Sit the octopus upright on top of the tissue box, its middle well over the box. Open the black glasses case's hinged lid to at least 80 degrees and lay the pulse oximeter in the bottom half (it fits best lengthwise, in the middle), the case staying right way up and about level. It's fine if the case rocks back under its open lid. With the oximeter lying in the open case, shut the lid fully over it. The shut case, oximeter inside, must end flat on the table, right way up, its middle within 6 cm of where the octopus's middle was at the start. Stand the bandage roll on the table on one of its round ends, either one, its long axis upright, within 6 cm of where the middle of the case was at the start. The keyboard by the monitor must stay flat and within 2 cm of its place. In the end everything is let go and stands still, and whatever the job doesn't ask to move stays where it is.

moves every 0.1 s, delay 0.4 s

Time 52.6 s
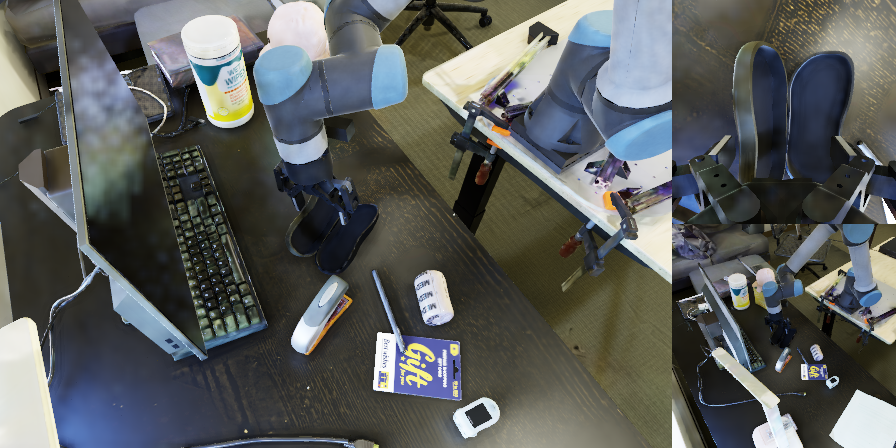C555 R493662369511599495588488454085

R497478501
R498476500
R498475500
R499474499
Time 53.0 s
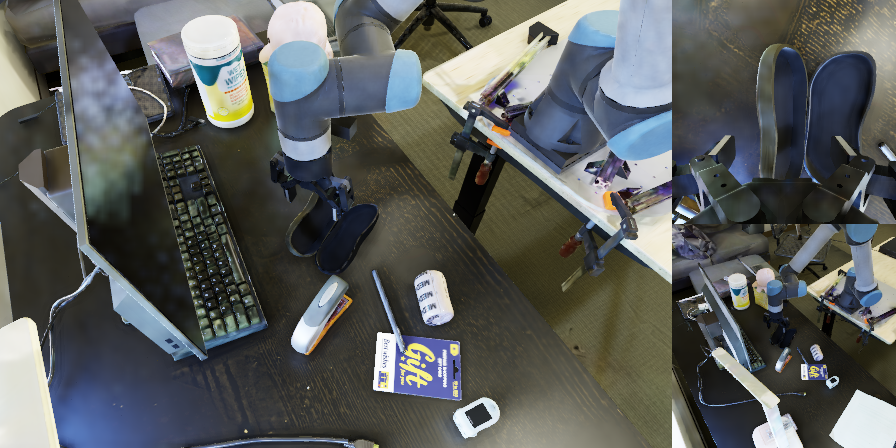C555 R490660371501600500588499453085

R499473499
R499473499
R499478499
R499484499
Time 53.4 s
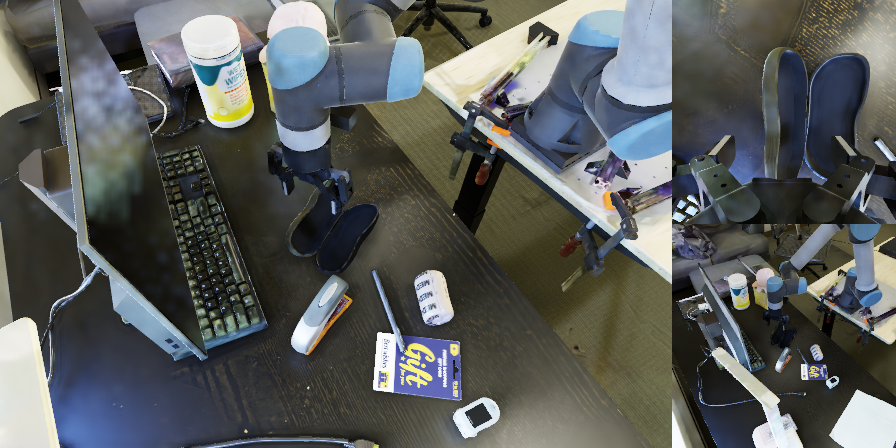C555 R489655371501600500588500453085

R499489499
R499493499
R499495499
R499497499
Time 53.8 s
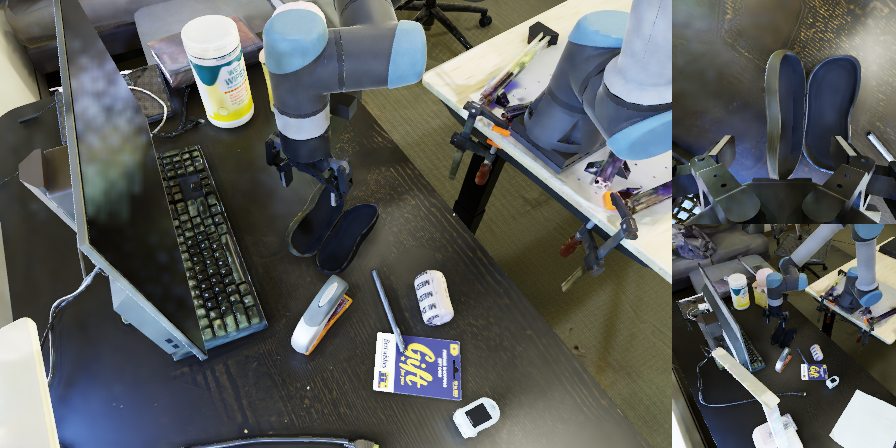C555 R489649371501600500588500453085

R499498500
hold
hold
hold
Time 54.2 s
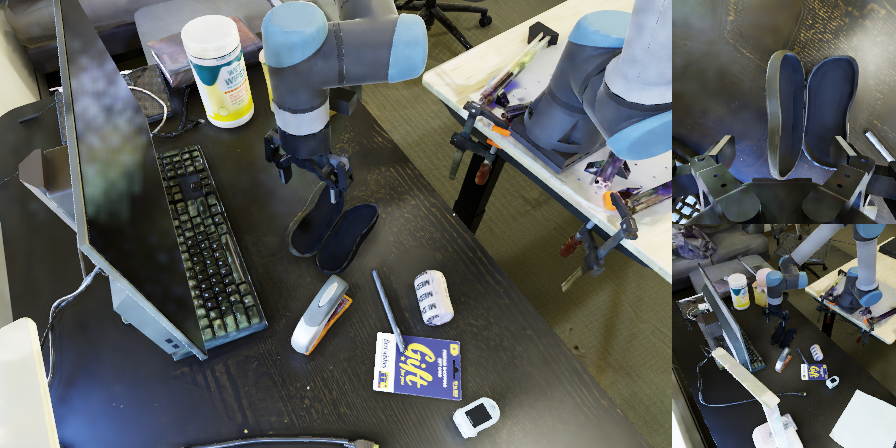C555 R489648371500600500588500453085

hold
R502502492500498500500
R508504471500492500500
R518508439500483500500
R533514403500474500500
R553519370500464499500
R547517391500470499500
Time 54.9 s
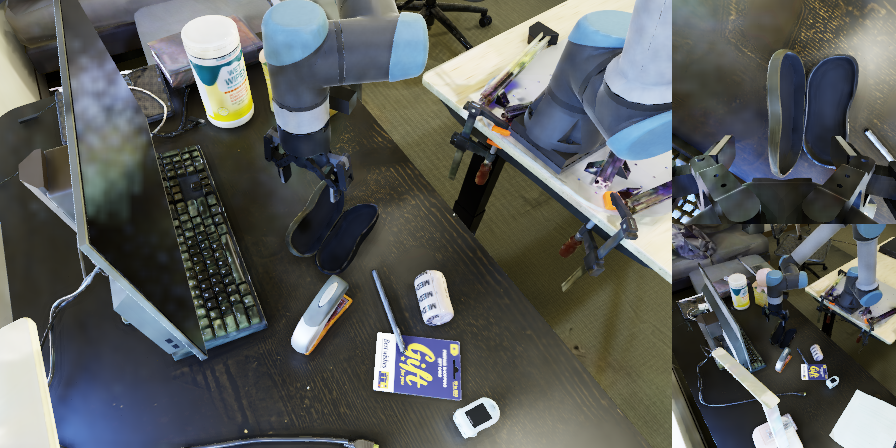C555 R489647370500600500589500454085

R566520376500465499500
R552516409500474500500
R572519393500469500500
R558516420500476500500
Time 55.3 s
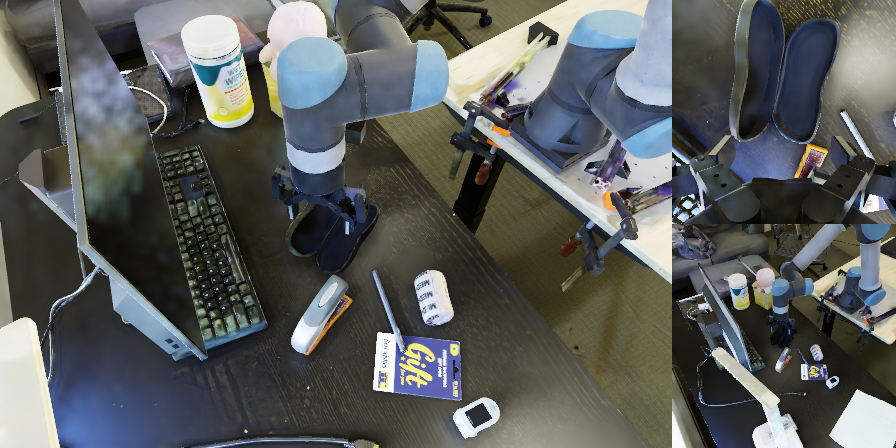C555 R494648355500600500594500467085

R579519404500470500500
R597521398500466499500
R582518418500472499500
R591519419500471499500
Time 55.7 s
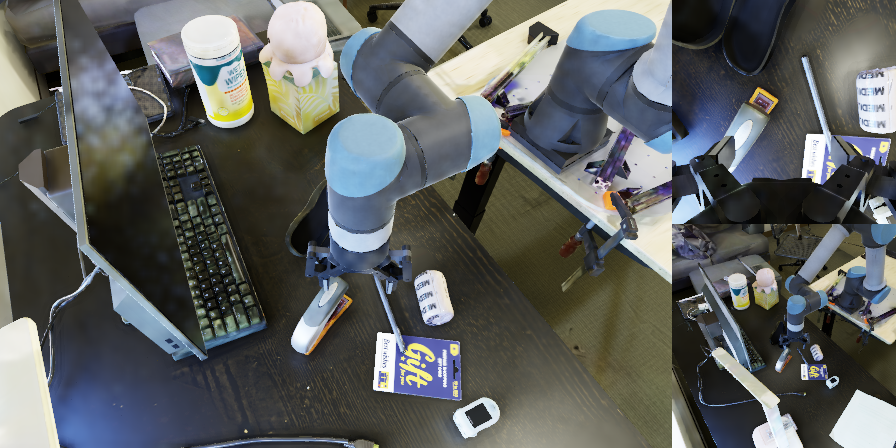C555 R509653325500600500600500496085

R587518431500474500500
R575516444500478500500
R554512461500485500500
R534509477501491500500
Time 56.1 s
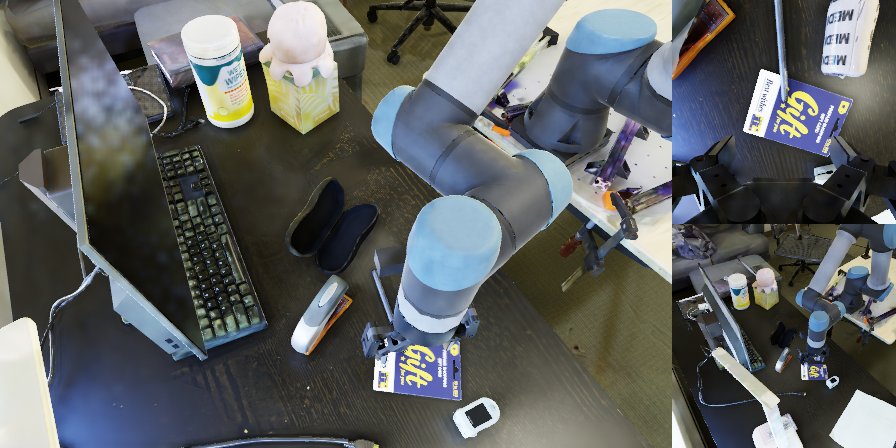C555 R529656302500600500598500521085

R518506488501495500500
R509505495
R505504498
R503504500
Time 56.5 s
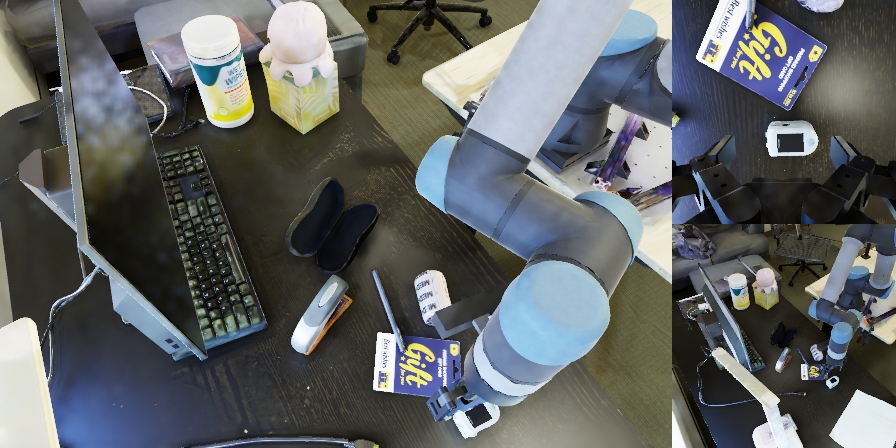C555 R546659288500600499592500539085

R502504500
R501503501
hold
hold
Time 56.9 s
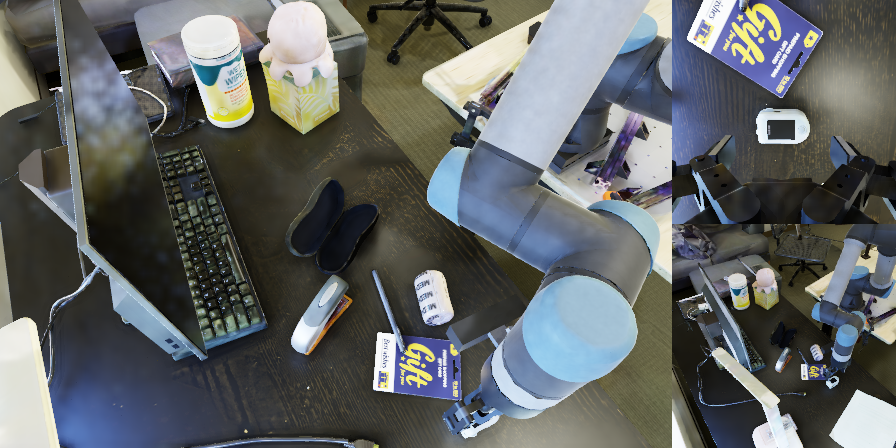C555 R549660286499600500591501542085

hold
hold
hold
R499505500
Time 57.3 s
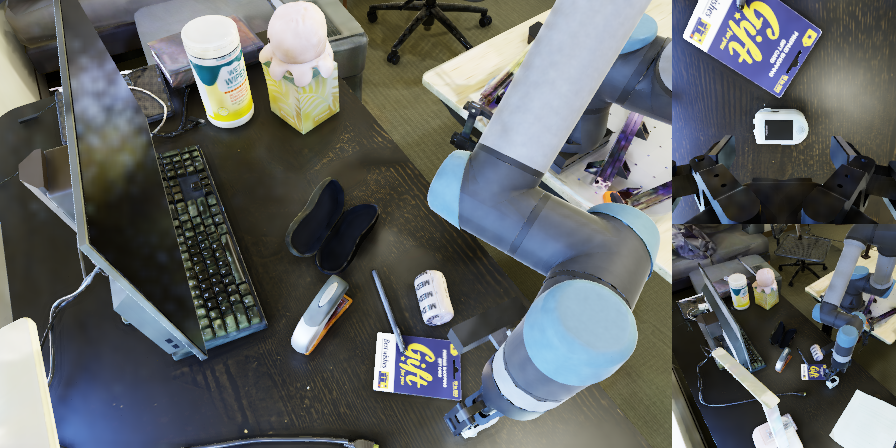C555 R550661286500600500591500542085

R499511500
R499517500
R499522500
R499524500
R499525501
R499524501
R499522501
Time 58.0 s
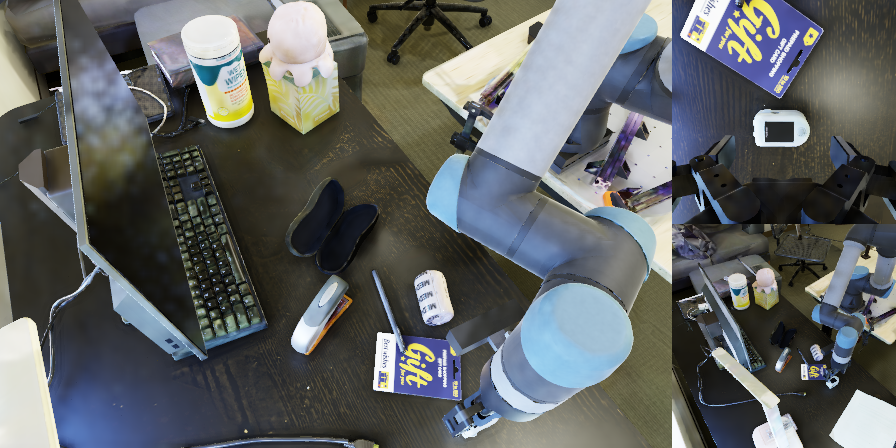C555 R550662286500600500591500542085

R499521501
R499519500
R499515500
R500512500
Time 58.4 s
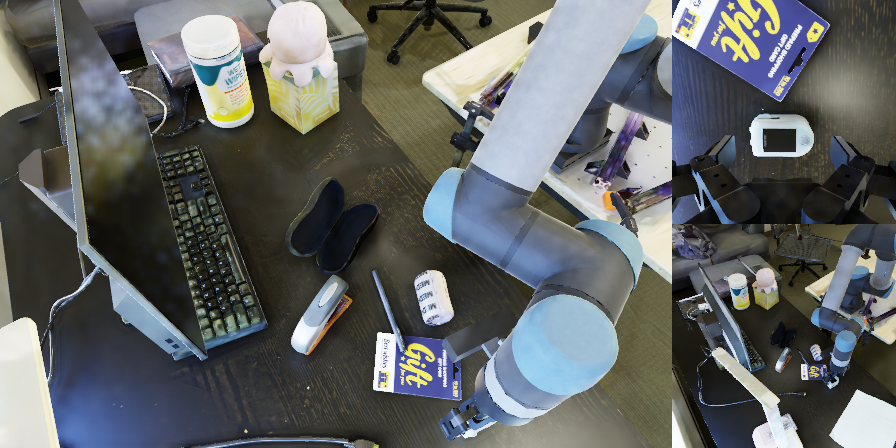C555 R550668285500600500591500542085

R500510501
R500507501
R500505501
R500503501500500499460
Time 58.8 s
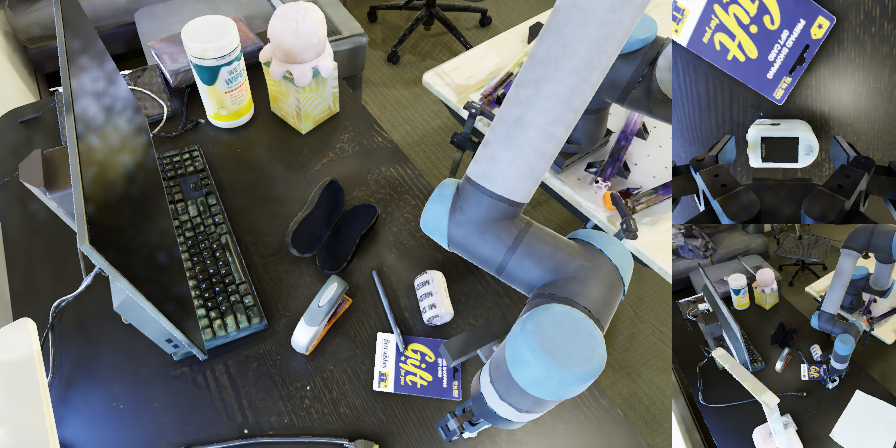C555 R549673285500600500591500542085

R500502501500500499460
R500501501500500500460
hold
R500500500500500500460
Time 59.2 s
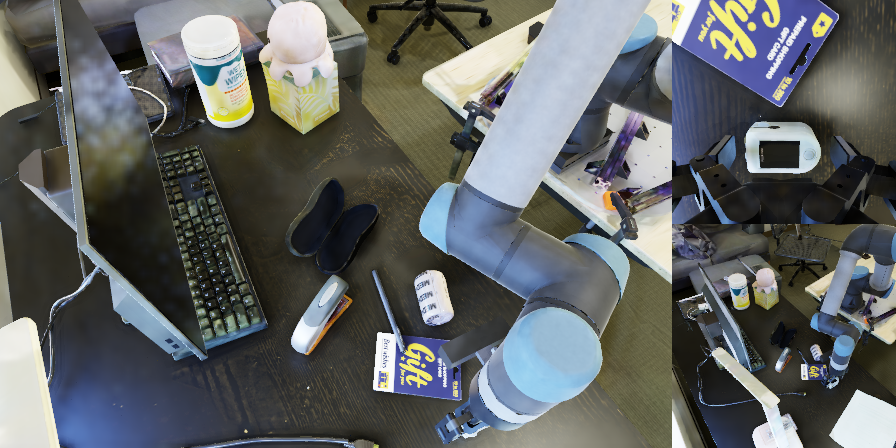C555 R549675285500600500591500542085

R500499500500500500460
R500498500500500500460
R500498500500500500460
R500498500500500500460
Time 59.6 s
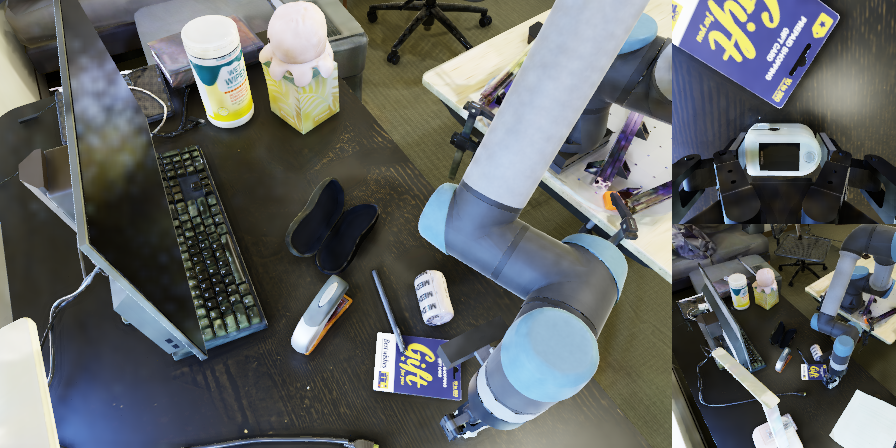C555 R549675286500600500591500542059

hold
hold
hold
hold
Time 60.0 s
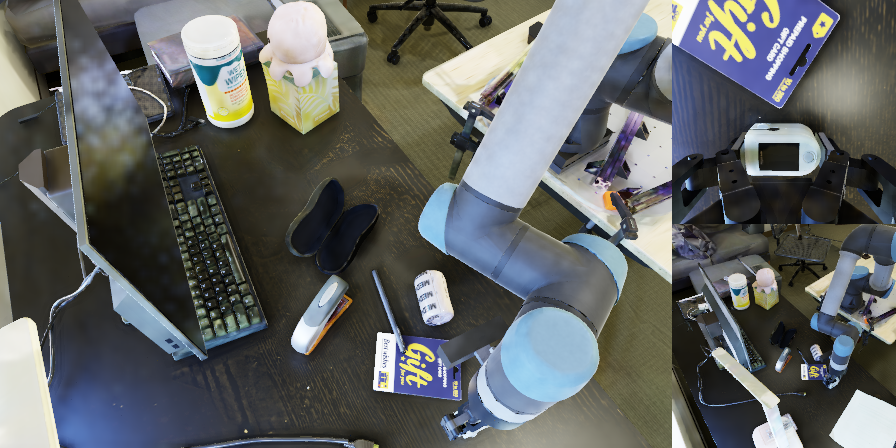C555 R549675286500600500591500542057

R500493500
R500486500
R500481500
R500476499
R499473499
R499475498
R499480498
R499485498
R498489498
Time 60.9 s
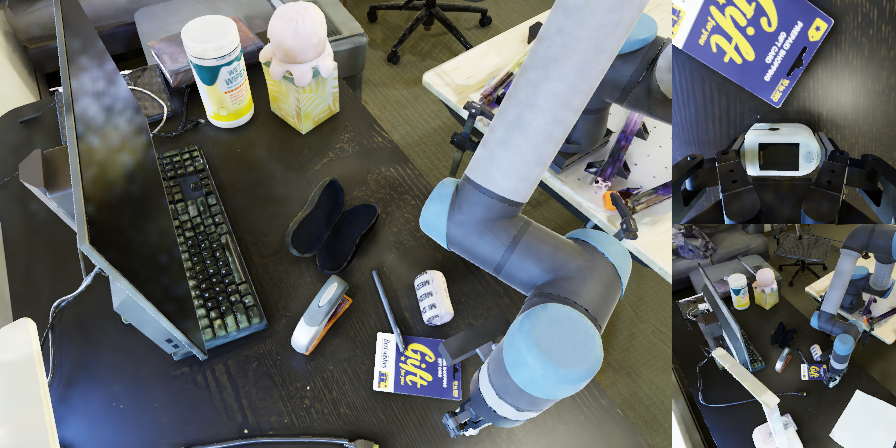C555 R550672286501600501591499542057

R498491497
R498493497
R499496498
R499498499
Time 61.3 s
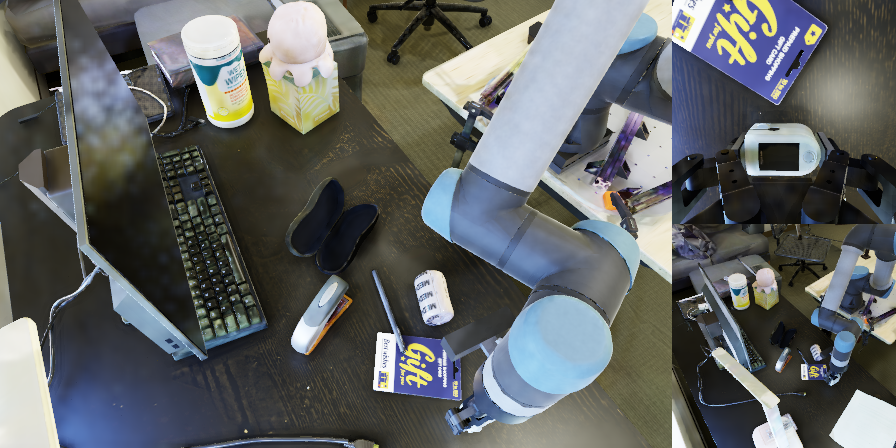C555 R550669286501600501591499542057

hold
hold
hold
hold
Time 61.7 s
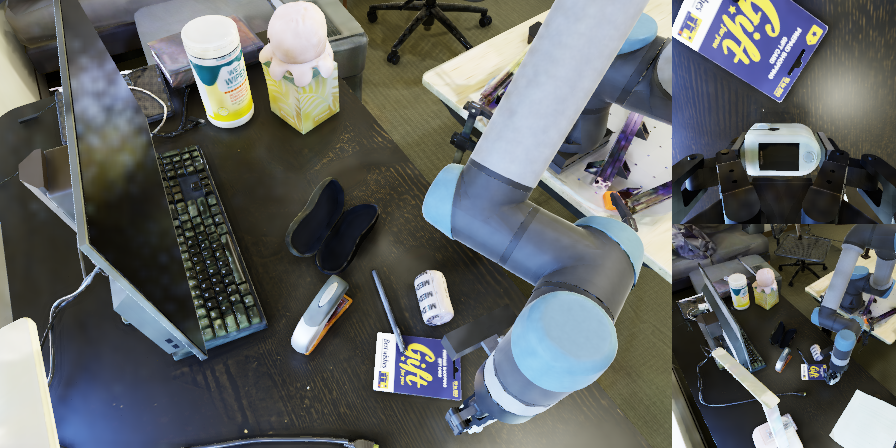C555 R549667286500600500591500542057

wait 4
R501502500
R497499503
R488491509500498499490
R474479519501495498490
R459465531501491497490
R446451544500488496490
R437439555499485495490
R433432565499483494490
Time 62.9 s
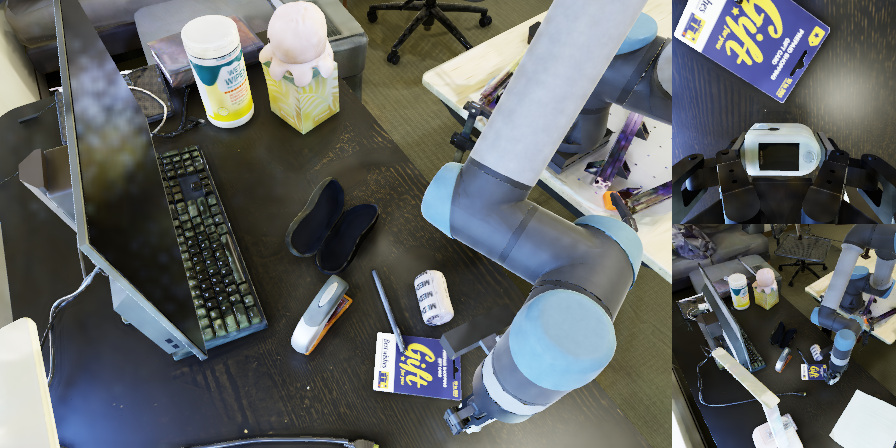C555 R548666286500600500591500542057

R435428572498483494490
R441429574497483494490
R450433571497484495490
R461442562497486496490
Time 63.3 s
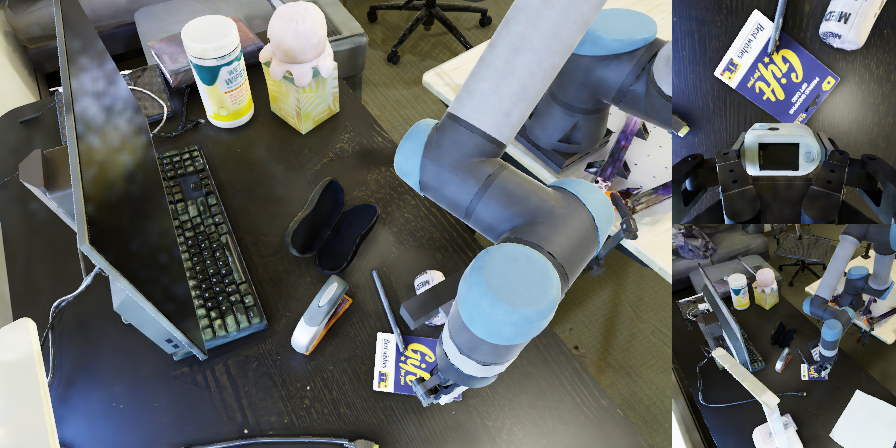C555 R537656296503600501586497550057

R473455548497490497490
R483469532498493498490
R490481518498496499490
R495488509
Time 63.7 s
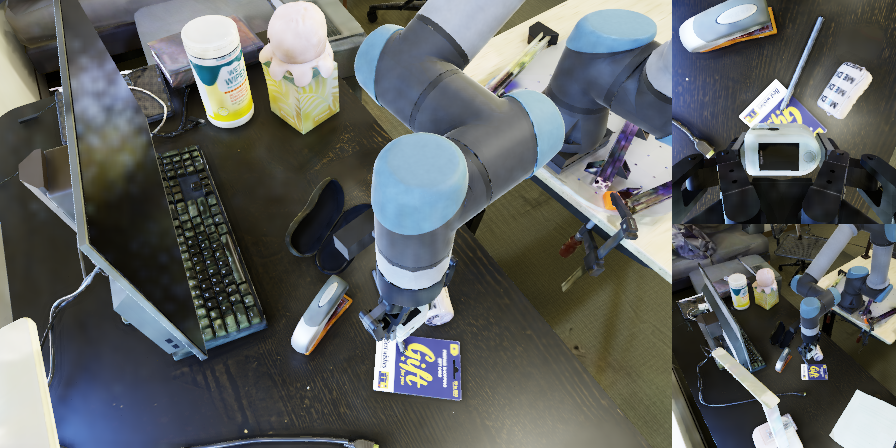C555 R523642311508600500579493561057

R497493504
R498494502
R499495501
R499496500
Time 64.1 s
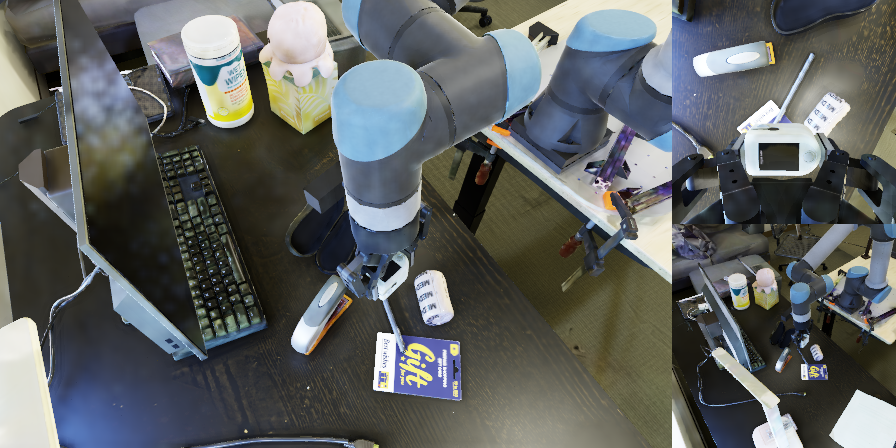C555 R517633322511599499573492568057

R500497500
hold
hold
hold
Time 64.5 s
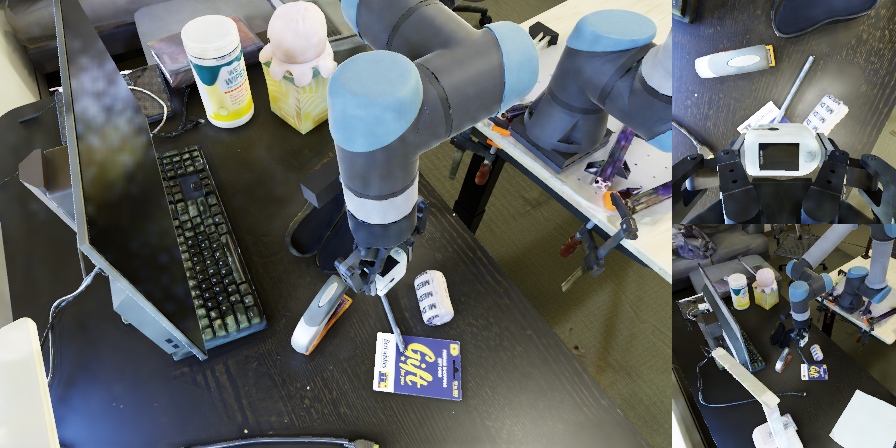C555 R517632323511599499573493568057

hold
R498504503
R492511511500498499490
R484521524499495498490
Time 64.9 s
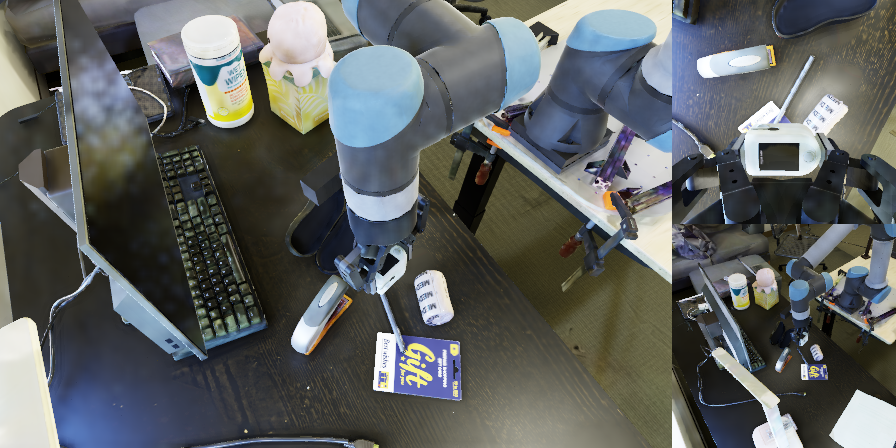C555 R517631323511599498573493568057

R476534540498491497490
R470546555496488496490
R467555568495486496490
R468560577494484496490
R472562582493483496490
R477560581492483496490
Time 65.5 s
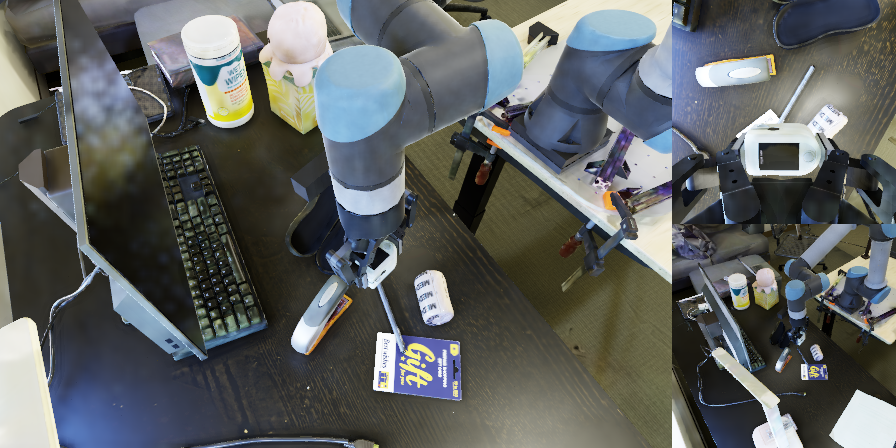C555 R513634328512599498570493571057

R483555576492485497490
R489547565493487497490
R494537549494490498490
R498525532496494498490
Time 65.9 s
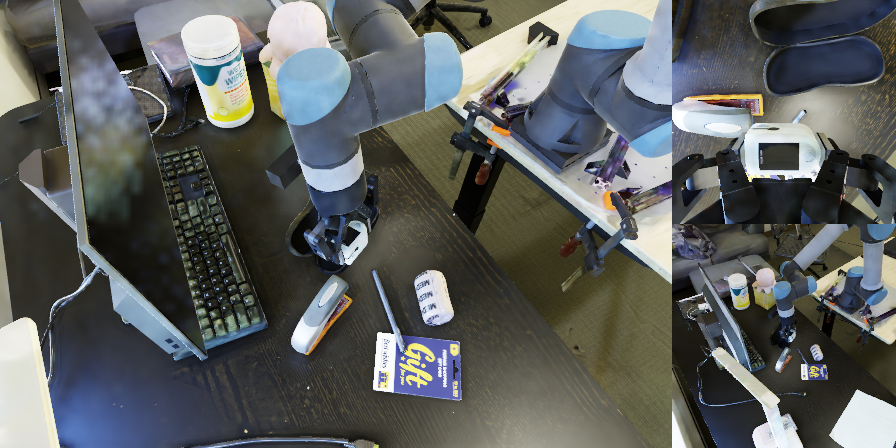C555 R505647345515599495561495579057

R501517519498496499490
R502511510
R502507505
R502506502
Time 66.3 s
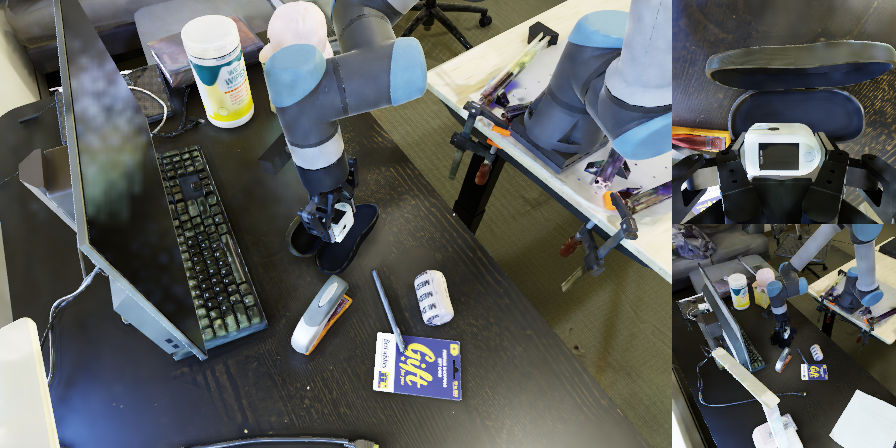C555 R501658361517598491551499586057

R502505501
R502504501
R502503501
R501502501
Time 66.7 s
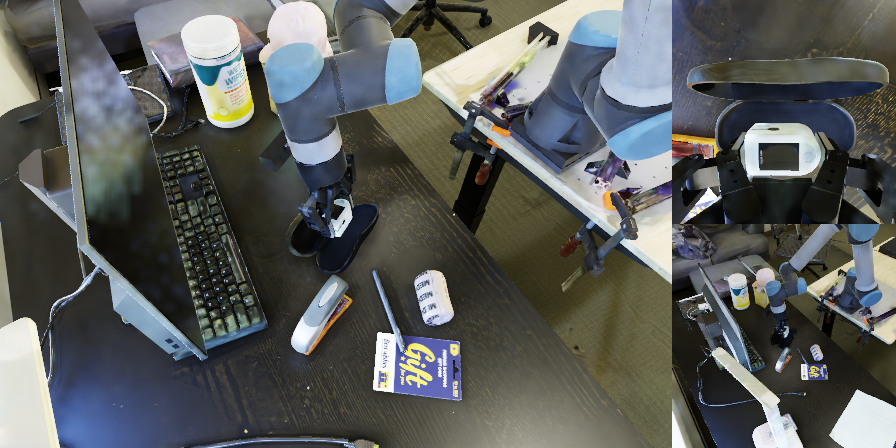C555 R501660364518598490549500587057

hold
hold
hold
hold
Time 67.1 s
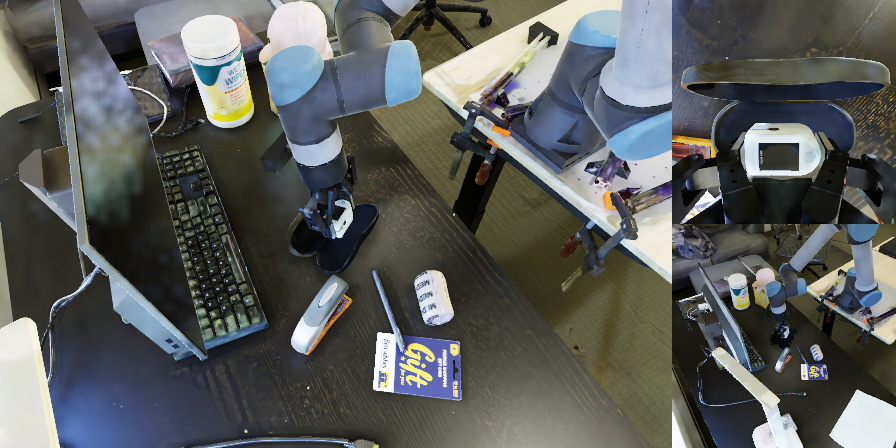C555 R501661365518598490549500587057

hold
R501505499
R502510498
R504516498
R505520497
R506523497
R506524496
R505521496
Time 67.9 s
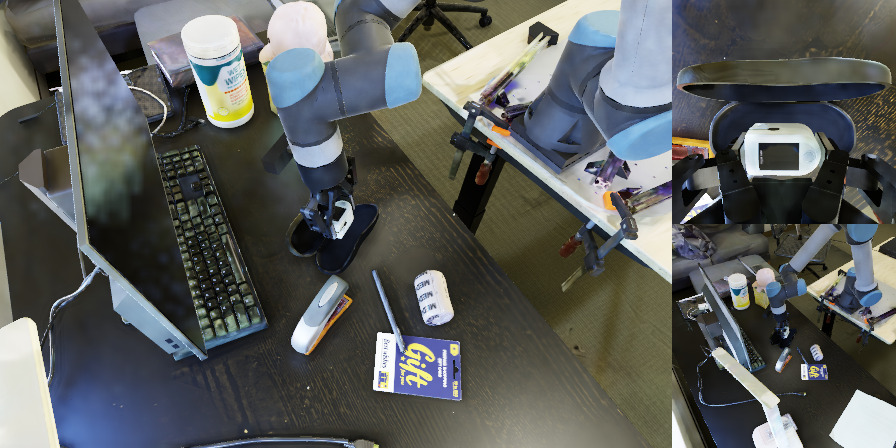C555 R501662365518598490549500587057

R505518496
R504516497
R504513497
R503511497
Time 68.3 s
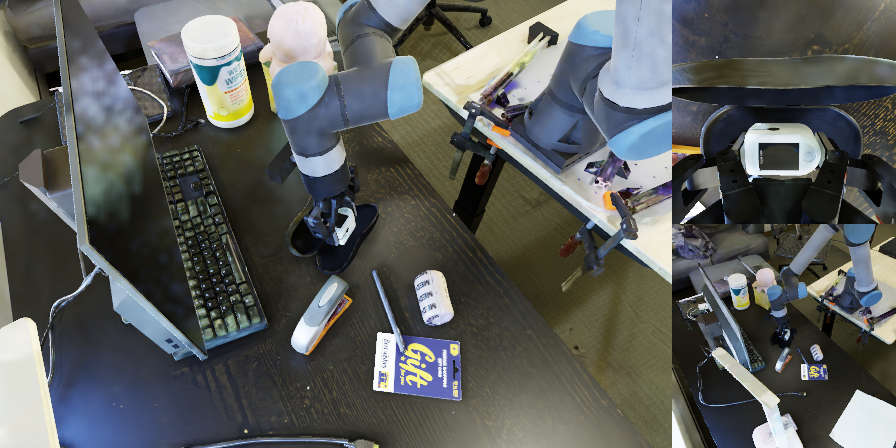C555 R502667364518598490549500587057

R503508498500501500514
R502505498500501500513
R502503498500501500513
R501502498500500500513
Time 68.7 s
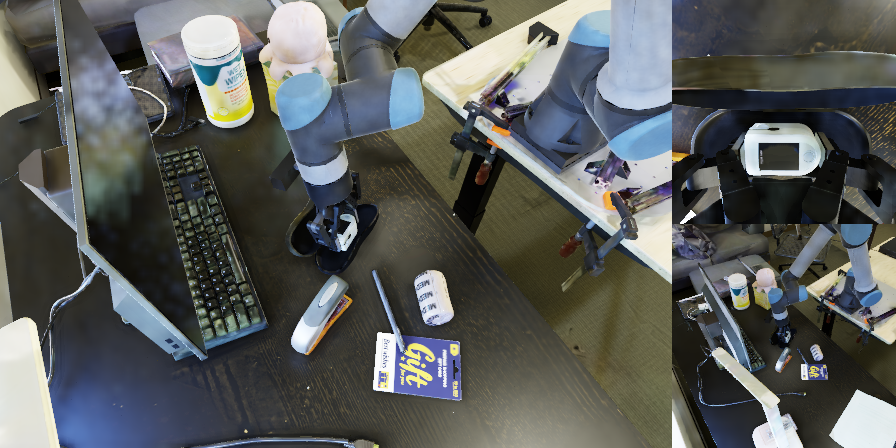C555 R503671364518598490549500587057

R501501498500500500513
R501501498
hold
hold
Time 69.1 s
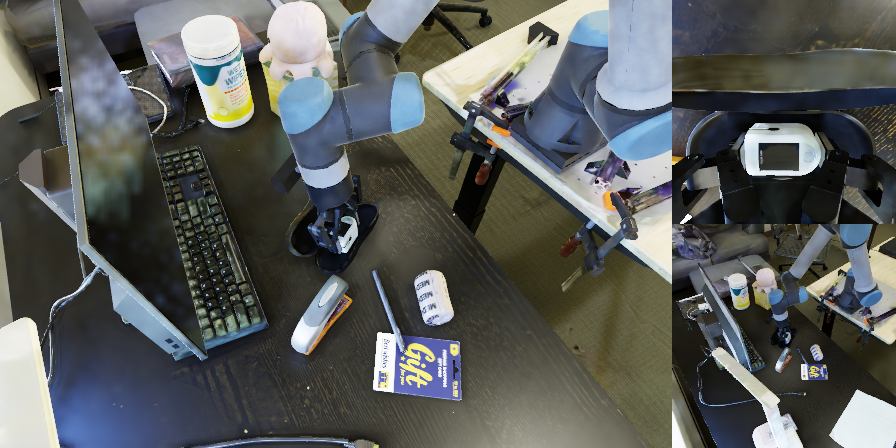C555 R503673364518598490549500587063

hold
hold
hold
hold
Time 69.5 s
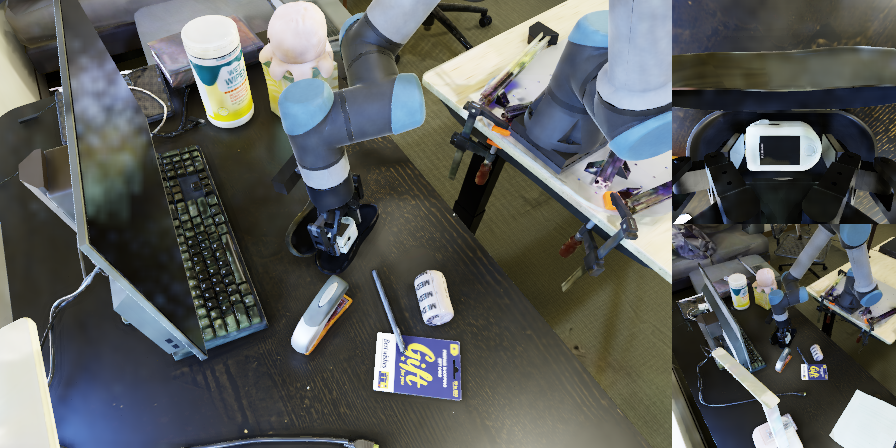C555 R504673363518598490549500587070

R499494501
R498488502
R497482502
R495477503
R494477503
R493476503
R493475503
R492474504
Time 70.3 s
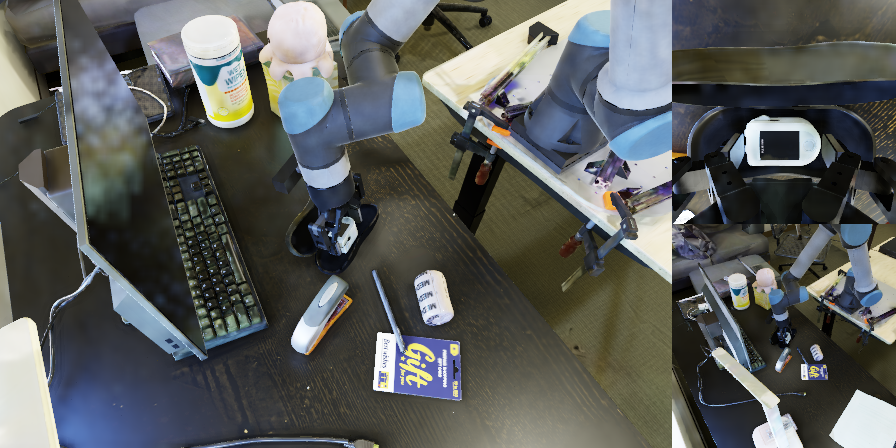C555 R504671363519598490549499587070

R492473504
R493475504
R494480503
R495486503
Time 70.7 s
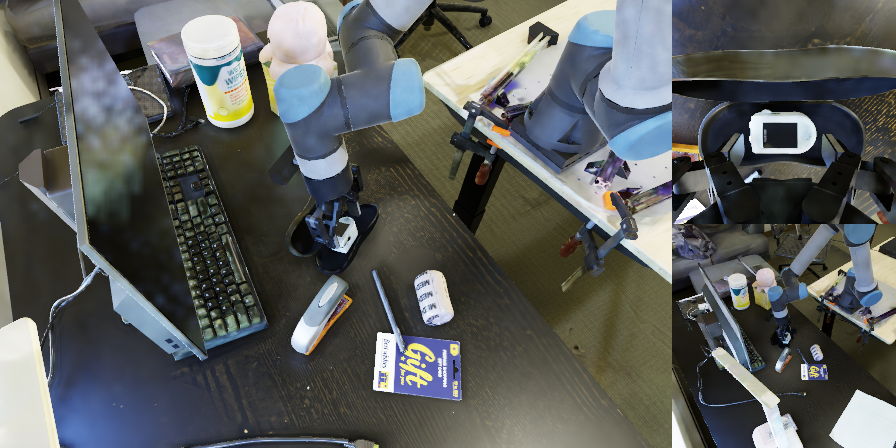C555 R503667364519598490549499587070

R496490502
R496493502
R497495502
R497495502
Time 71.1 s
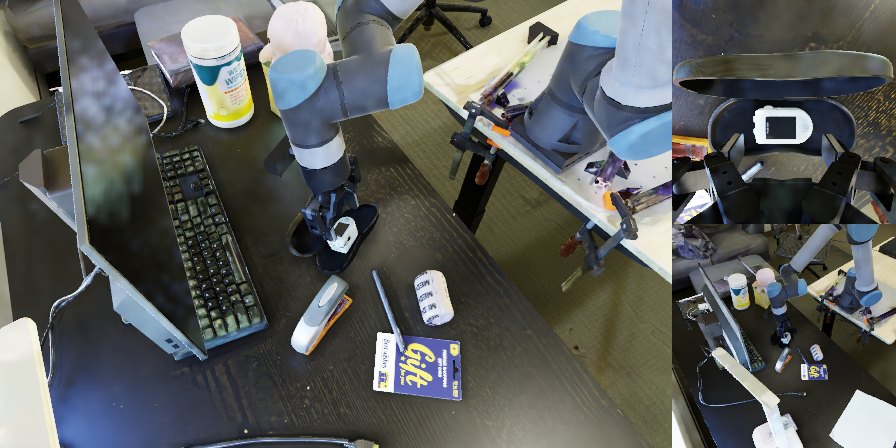C555 R502662364519598490549500587070

R497496501
R498497501
R499498500
R499500500
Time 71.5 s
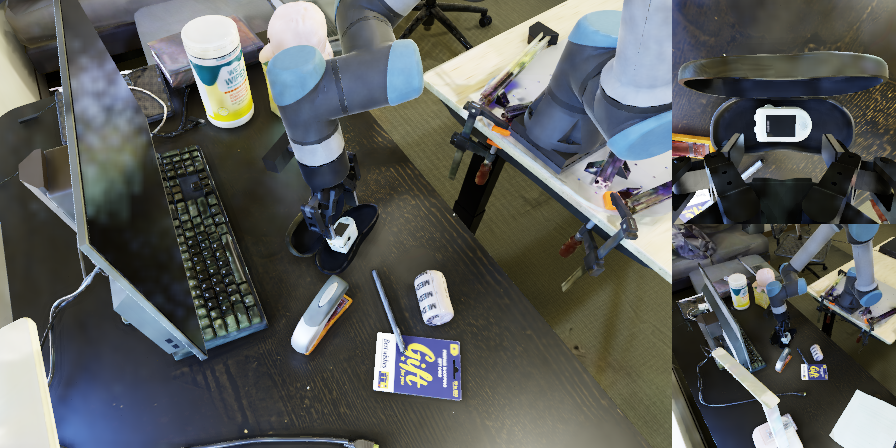C555 R502660364519598490549500587070

hold
hold
hold
hold
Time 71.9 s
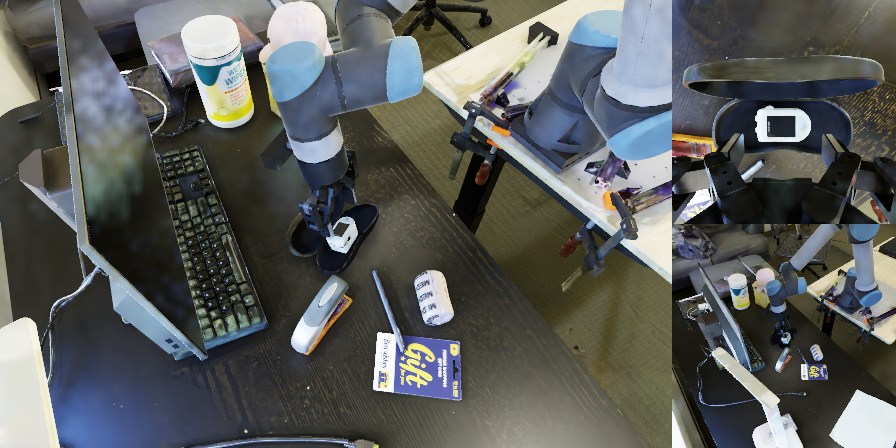C555 R501659365518598490549500587070

hold
R498496502501500502500
R495491503502500504500
R492487505504500507500
R488486507504500507500
R485488508504500507500
R483490510504500506500
R481491510503500506500
R479493511503500506500
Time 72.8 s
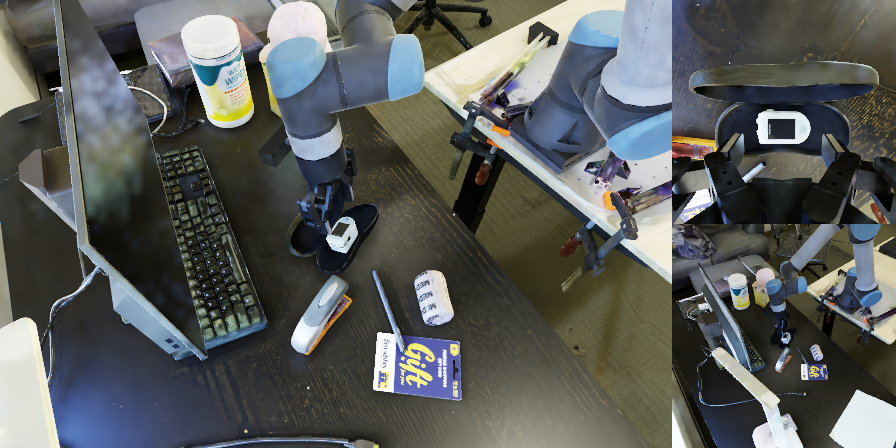C555 R500658366515598491549500587070

R478495512503500506500
R478497512503500505500
R478499513503500505500
R478501513502500504500
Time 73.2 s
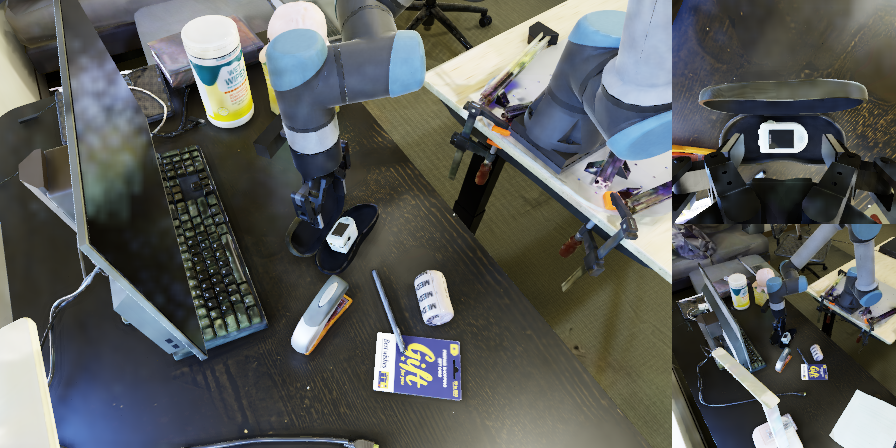C555 R496656368510599495549500587070

R483501510502500503500
R484504509502500503500
R484507509502500503500
R483510510502500504500
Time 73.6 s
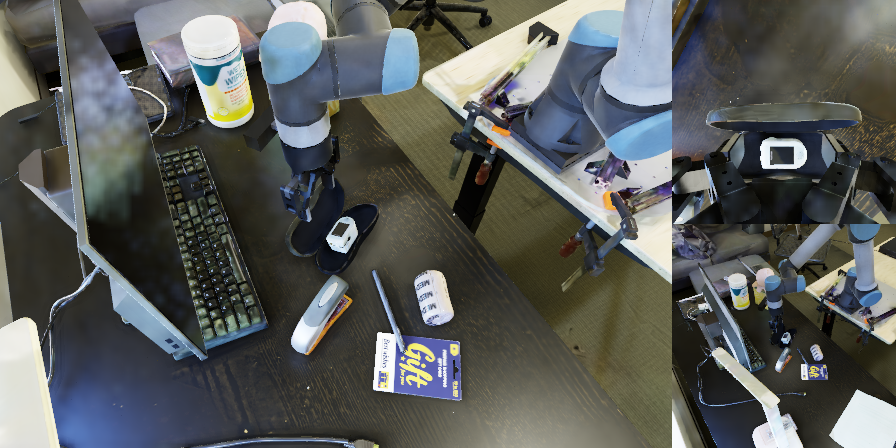C555 R491655371506600497549500587070

R483511510502500504500
R485514509501500503500
R486516508
R487519507
